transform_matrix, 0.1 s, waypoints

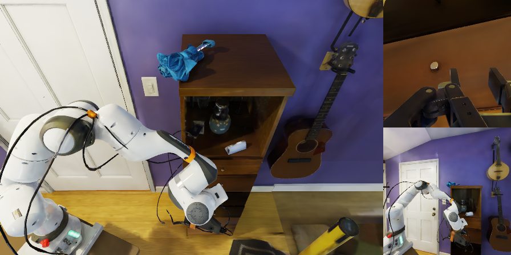R 522 376 -518, -7 60 -80, -100 -10 1, 36. Camera 624 -75 401, -26 64 -72, 92 38 0
matrix: 0.070 -0.995 -0.065 0.522 -0.795 -0.095 0.599 0.376 -0.602 0.010 -0.798 -0.518; gripper: 0.036

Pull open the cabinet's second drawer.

matrix: 0.098 -0.991 -0.091 0.566 -0.718 -0.133 0.683 0.403 -0.689 -0.002 -0.725 -0.530
